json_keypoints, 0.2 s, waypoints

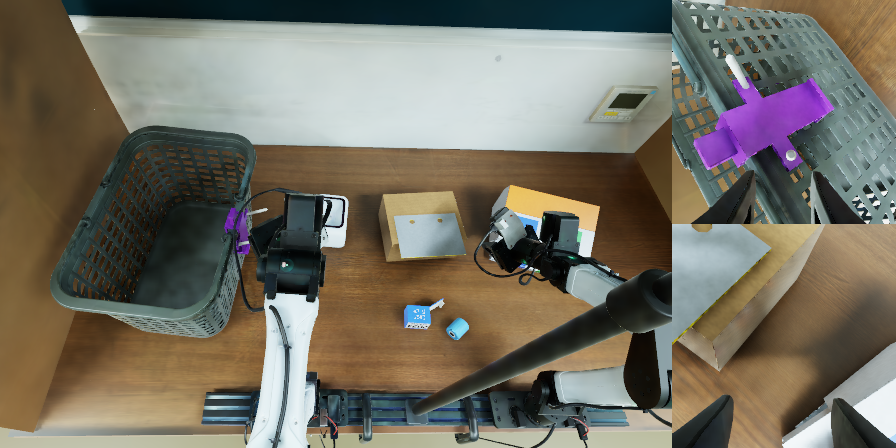R 367 -206 118, 67 30 -68, 61 -75 26, 51. L 249 321 293, 57 46 -68, -58 -36 -73, 29. Camera -119 211 940, 54 -3 -84, 0 -100 4
{"right": {"points": [286.9, -242.6, 199.5, 345.2, -179.7, 108.4, 388.2, -233.0, 126.7]}, "left": {"points": [180.2, 266.7, 375.2, 234.4, 312.6, 275.5, 262.8, 330.3, 311.0]}}

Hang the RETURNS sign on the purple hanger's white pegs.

{"right": {"points": [265.0, -269.2, 195.8, 334.2, -200.7, 117.5, 379.2, -236.0, 157.6]}, "left": {"points": [181.1, 265.9, 375.7, 234.4, 311.6, 275.4, 263.1, 329.7, 310.9]}}
